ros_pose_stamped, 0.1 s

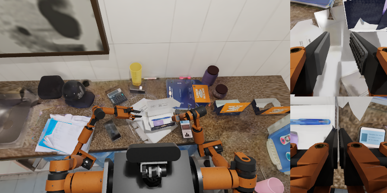R 434 -194 120, 38 7 -92, 17 -98 0, 2. L 480 56 111, 16 -80 -58, -98 -19 0, 29. Camera -83 21 1257, 53 -1 -85, -3 -100 -1
right_pose: {position: {x: 0.4335, y: -0.1941, z: 0.1203}, orientation: {x: -0.976, y: -0.086, z: -0.199, w: 0.017}}
right_gripper: {position: 0.0018}
left_pose: {position: {x: 0.4796, y: 0.0563, z: 0.1108}, orientation: {x: 0.686, y: -0.565, z: 0.355, w: 0.291}}
left_gripper: {position: 0.0289}

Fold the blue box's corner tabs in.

right_pose: {position: {x: 0.4338, y: -0.1940, z: 0.1204}, orientation: {x: -0.976, y: -0.087, z: -0.199, w: 0.017}}
right_gripper: {position: 0.0000}
left_pose: {position: {x: 0.4364, y: 0.0486, z: 0.1091}, orientation: {x: 0.685, y: -0.565, z: 0.354, w: 0.291}}
left_gripper: {position: 0.0305}
